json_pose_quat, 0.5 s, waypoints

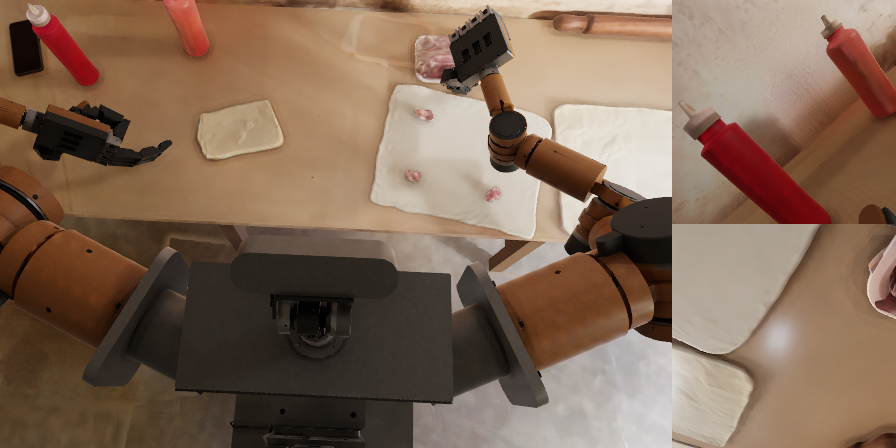R 658 -364 34, 8 -50 -86, -93 27 -25, 46, tips -95 -74 148, -100 -120 152, -77 -139 150, -37 -90 42, -19 -109 35. L 432 519 115, 93 1 -36, 1 -100 0, 151, tips -94 46 167, -184 208 115, -159 231 111, -37 91 43, -19 109 35. Camera -147 -21 1189, 30 1 -95, 5 -100 1
{"right": {"position": [0.658, -0.364, 0.034], "rotation": [0.113, 0.554, -0.790, 0.237], "gripper": 0.046, "thumb": [-0.095, -0.074, 0.148], "index": [-0.100, -0.120, 0.152], "middle": [-0.077, -0.139, 0.150], "ring": [-0.037, -0.090, 0.042], "little": [-0.019, -0.109, 0.035]}, "left": {"position": [0.432, 0.519, 0.115], "rotation": [0.000, -0.825, -0.004, -0.564], "gripper": 0.151, "thumb": [-0.094, 0.046, 0.167], "index": [-0.184, 0.208, 0.115], "middle": [-0.159, 0.231, 0.111], "ring": [-0.037, 0.091, 0.043], "little": [-0.019, 0.109, 0.035]}}

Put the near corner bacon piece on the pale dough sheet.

{"right": {"position": [0.659, -0.366, 0.023], "rotation": [0.126, 0.552, -0.794, 0.221], "gripper": 0.030, "thumb": [-0.093, -0.080, 0.143], "index": [-0.091, -0.107, 0.146], "middle": [-0.067, -0.125, 0.146], "ring": [-0.037, -0.090, 0.043], "little": [-0.019, -0.109, 0.034]}}
